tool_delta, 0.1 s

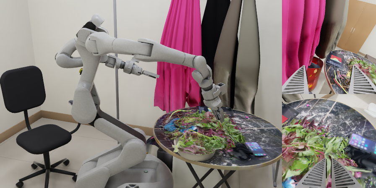R 447 721 1549, 41 88 23, 49 0 -87, 12. L 109 623 2064, 94 34 0, 11 -32 -94, 118. Base. Camera 852, 0 34 94, 100 0 0

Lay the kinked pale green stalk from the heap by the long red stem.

R507477494501500499497 L500500500
